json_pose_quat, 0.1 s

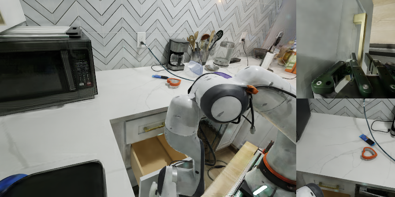R 315 215 -381, 40 -50 -77, -85 11 -52, 25. Camera 87 610 477, 63 -56 -54, -63 -78 6
{"arm": {"position": [0.315, 0.215, -0.381], "rotation": [0.008, -0.573, 0.745, -0.342], "gripper": 0.025}}

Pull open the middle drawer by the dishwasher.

{"arm": {"position": [0.316, 0.232, -0.361], "rotation": [-0.018, -0.617, 0.717, -0.322]}}
